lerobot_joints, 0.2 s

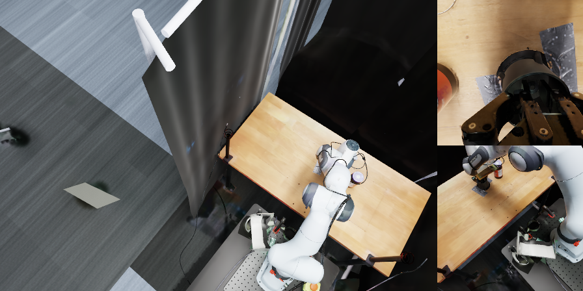R joints 17 41 -9 -97 9 139 4, 663 116 38, -1 0 -100, 1 100 0, 18. Camera -253 241 1870, 28 25 -93, 66 -75 0
{"j1.pos": 17.4, "j2.pos": 40.7, "j3.pos": -8.6, "j4.pos": -97.4, "j5.pos": 8.6, "j6.pos": 139.0, "j7.pos": 4.4, "grip.pos": 21}

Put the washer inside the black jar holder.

{"j1.pos": 17.3, "j2.pos": 40.2, "j3.pos": -8.7, "j4.pos": -97.5, "j5.pos": 8.5, "j6.pos": 139.1, "j7.pos": 4.4, "grip.pos": 0}
